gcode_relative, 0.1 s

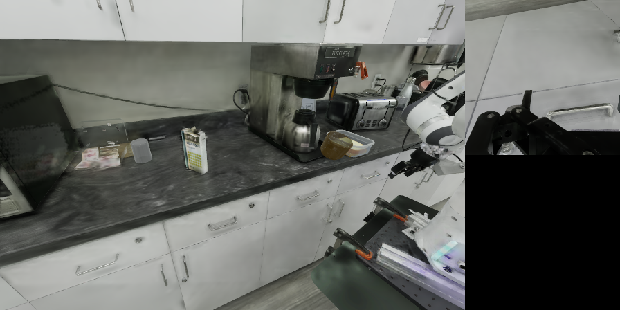R 367 230 120, 6 35 -94, -94 34 6, 88. Camera -636 45 619, 47 74 -48, 84 -54 -1

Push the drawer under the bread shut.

M2
